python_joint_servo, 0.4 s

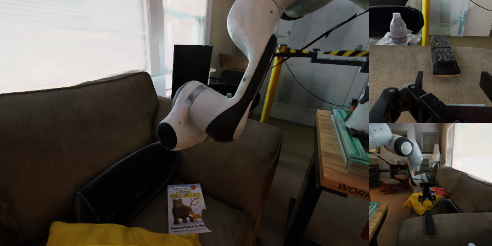R joints 32 66 15 -81 -52 70 -16, 443 169 478, -8 -97 -21, -100 8 1, 77. Camera 235 795 756, 49 -77 -41, -84 -54 1
arm.servo_j([0.563, 1.149, 0.258, -1.412, -0.905, 1.229, -0.277])
arm.gripper.move(0.077)

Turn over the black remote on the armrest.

arm.servo_j([0.571, 1.217, 0.223, -1.417, -0.950, 1.201, -0.251])
arm.gripper.move(0.076)
